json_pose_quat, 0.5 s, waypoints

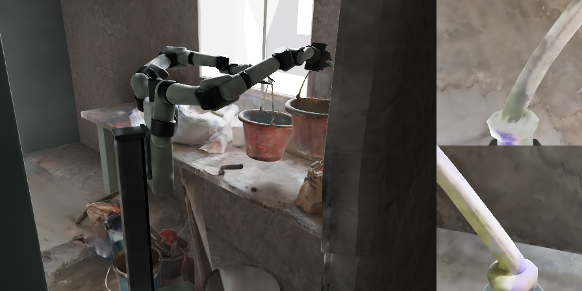R 583 -351 619, 91 21 -34, 33 8 94, 14. L 543 4 487, 82 -34 -46, -44 15 -89, 15. Camera -366 -1569 827, 35 87 -34, 93 -38 0
{"right": {"position": [0.583, -0.351, 0.619], "rotation": [0.357, 0.508, 0.643, 0.448], "gripper": 0.014}, "left": {"position": [0.543, 0.004, 0.487], "rotation": [0.281, -0.488, 0.703, -0.435], "gripper": 0.015}}

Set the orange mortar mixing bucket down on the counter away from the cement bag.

{"right": {"position": [0.579, -0.390, 0.640], "rotation": [0.376, 0.518, 0.623, 0.450], "gripper": 0.000}, "left": {"position": [0.570, -0.059, 0.478], "rotation": [0.314, -0.490, 0.684, -0.439], "gripper": 0.000}}
